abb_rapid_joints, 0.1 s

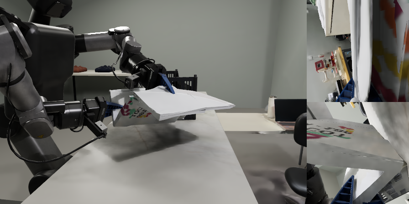R joints 106 -151 -53 -129 -102 -68 -12, 346 -60 134, 71 70 -5, -39 34 -86, 10. L joints 83 178 92 -97 -160 -29 -84, 543 -122 205, 64 -66 -40, -27 29 -92, 10. Camera 590 -854 337, -14 97 -21, 99 15 0
T_ROB_R: MoveAbsJ [106.4,-151.0,-52.7,-128.7,-102.1,-68.1,-11.7], vmax, fine, tool0;
T_ROB_R: g_MoveTo 10.0;
T_ROB_L: MoveAbsJ [83.1,177.5,91.6,-96.5,-160.1,-29.1,-84.0], vmax, fine, tool0;
T_ROB_L: g_MoveTo 10.5;

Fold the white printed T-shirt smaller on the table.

T_ROB_R: MoveAbsJ [107.3,-150.1,-55.1,-128.5,-101.6,-68.3,-11.8], vmax, fine, tool0;
T_ROB_R: g_MoveTo 0.0;
T_ROB_L: MoveAbsJ [84.4,177.9,91.8,-96.8,-158.8,-28.5,-82.2], vmax, fine, tool0;
T_ROB_L: g_MoveTo 0.0;
